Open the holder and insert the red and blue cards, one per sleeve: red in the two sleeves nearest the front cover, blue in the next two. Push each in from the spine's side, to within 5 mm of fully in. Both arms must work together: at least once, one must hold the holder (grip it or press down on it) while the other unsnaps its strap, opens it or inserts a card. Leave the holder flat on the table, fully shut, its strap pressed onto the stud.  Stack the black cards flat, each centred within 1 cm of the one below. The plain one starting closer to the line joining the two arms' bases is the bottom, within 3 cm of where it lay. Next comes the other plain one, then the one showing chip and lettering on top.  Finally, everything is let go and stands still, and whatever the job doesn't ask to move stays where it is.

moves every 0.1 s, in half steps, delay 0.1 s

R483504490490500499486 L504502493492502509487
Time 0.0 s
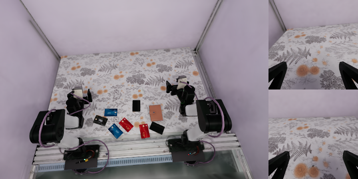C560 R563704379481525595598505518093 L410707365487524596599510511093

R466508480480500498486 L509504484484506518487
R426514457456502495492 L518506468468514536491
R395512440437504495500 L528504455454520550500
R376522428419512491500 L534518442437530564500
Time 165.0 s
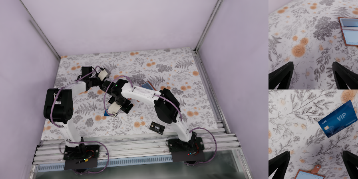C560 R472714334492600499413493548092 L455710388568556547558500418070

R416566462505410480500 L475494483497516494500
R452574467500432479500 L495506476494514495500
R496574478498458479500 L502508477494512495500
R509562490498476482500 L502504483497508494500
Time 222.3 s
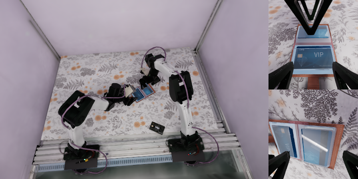C560 R520723379477596486581526552093 L497723364573552545552500415070

R505532488494502497500 L483550490492500506500
R502532486493502496500 L484548491492500506500
R498530482493502496500 L484548488492500506500
R501528484493502496500 L484548488492500506500
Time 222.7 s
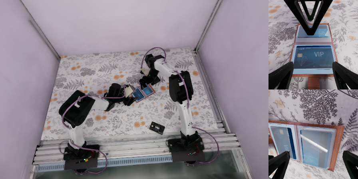C560 R520724379477596487581526552093 L497724364573552545552500415070

R501528484493502496500 L485542489492500506500
R501528484493502496500 L491526495
R502528483493502496500 L496514496
R502528483493502496500 L496514496
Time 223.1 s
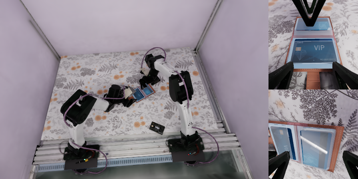C560 R519724379477596487581526552093 L496728364572554544552499415070

R502526483493502496500 L496514496
R501522487493502496500 L494514495
R500514494 L494512495
R501512496 L496512496
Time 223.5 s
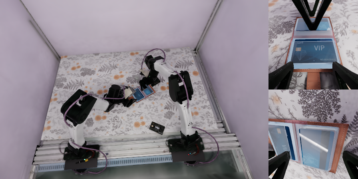C560 R520726378478596485582526552093 L496728364572554544552500414070

R503512497 L496512496
R503510497 L496512496
R501508499 L496512496
R501506499 L496512496
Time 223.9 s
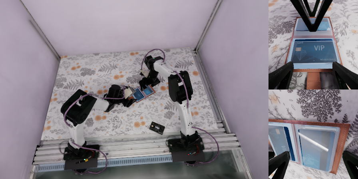C560 R520727378478596485582526551093 L496728364572554544552500414070

R501506499 L496512496
R501506499 L496512496
R501506499 L496512496
R501506499 L496512496
R501504499 L496510496
R501504499 L496510496
R501504499 L497508497
R501504499 L497508497
R501504499 L497508497
R501504499 L497508497
R501504499 L497508497
R501504499 L497508497
R501504499 L498508496
R501504499 L498508496
R501504499 L498508496
R501504499 L498508496
R496504496 L498508496
R491504492 L498508496
R491504492 L498506496
R485504489 L498506496
R482502487 L498508496
R481502485 L498508496
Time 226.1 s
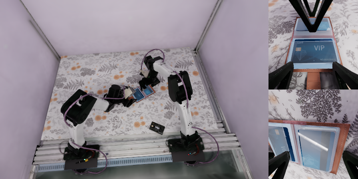C560 R519727378480597485583525550093 L496728364572554544552500414070

R481502485 L498508496
R481500485 L498508496
R481500485497498506500 L498506496
R482500487497498506500 L498508496
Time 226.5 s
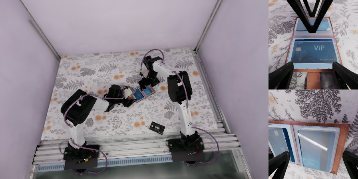C560 R519727378481597486583523550093 L496728364572554544552500414070

R484500485497498506500 L498508496
R484500485497498506500 L498508496
R484500485497498506500 L498508496
R484500485497498506500 L498508496
R484500485496498507500 L498508496
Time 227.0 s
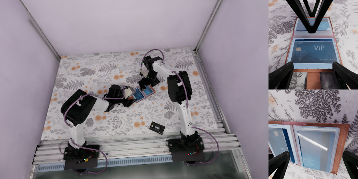C560 R519727378481597486584523550093 L496728364572554544552500414070

R484500485496496507500 L498506496
R484500485496496507500 L498508496
R484500485496496507500 L498508496
R484500485496496507500 L498508496
R484494485496496507500 L498506496
R484486485496496507500 L498508496
R482480484496496507500 L498508496
R481474485496496507500 L498506496
R478466485496496510500 L498508496
R478458485495496512500 L498508496
R481450488495498514500 L498508496
R478442488494498516500 L498508496
R475436486492498520500 L498508496
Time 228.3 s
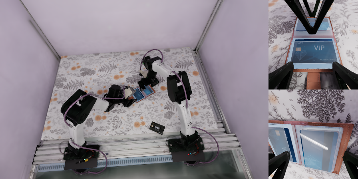C560 R519727377482597485584523550093 L496728364572554544552500414070

R474432484493498523500 L498508496
R471434482490498526500 L498502496
R466432480490498529500 L498496496
R465432479490498529500 L497490494
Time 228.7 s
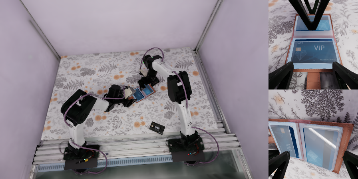C560 R518724377481597483584525549093 L496728364572554544552500414070

R465438479491498527500 L497484494
R464442478493496526500 L495478493
R462442479493496526500 L495474493
R462442482496496526500 L497472494
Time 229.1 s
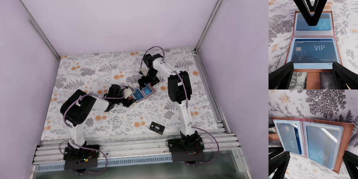C560 R518722376478596481583529547093 L496728363572555543552499414070

R465444485497496524500 L499472499
R468450487498496523500 L500472500
R468450487500496521500 L501472501
R470450489500496521500 L501472501
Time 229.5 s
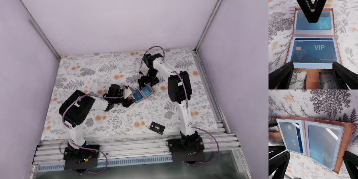C560 R517721375476595480583531547093 L495728363571557542552499414070

R470450489498496520500 L503472503504498496500
R470452489498496520500 L503472503504498496500
R473456491499496518500 L503472503504498496500
R480468492501498514500 L504474504505500494500
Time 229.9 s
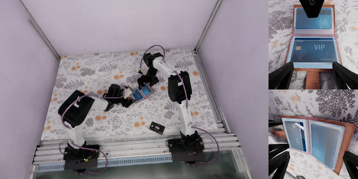C560 R515718374472593478581535546093 L494728362570559541552498415070

R490476499505498507500 L507474507508500494500
R502482507507500501500 L509474508510500492500
R512492511508500497500 L510474509510502492500
R518500513507502493500 L510474509510502492500
